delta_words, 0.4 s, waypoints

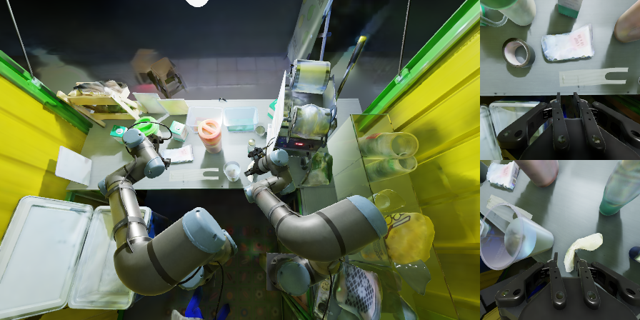R 43 1073 368, -42 90 8, 80 32 51, 35. L -402 956 359, 0 100 0, 100 0 0, 30. Camera 1117, -1 92 38, 100 1 0

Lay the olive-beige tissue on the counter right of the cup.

R right 5 up 95 near 30 tipaway 8 cw 7 tipright 2 close 1 L open 1
